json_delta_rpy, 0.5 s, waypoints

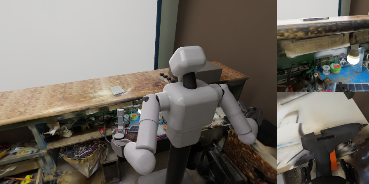R 156 -636 19, 53 -18 -83, -39 -92 -4, 70. L 257 332 182, 94 -23 -26, -24 -97 -1, 70. Camera -653 486 961, 83 -25 -50, -29 -96 0

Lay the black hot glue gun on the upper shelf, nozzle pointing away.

{"right": {"position": {"x": 13.1, "y": -4.0, "z": -18.1}, "rotation": {"roll": -0.1, "pitch": -0.1, "yaw": 0.2}}}
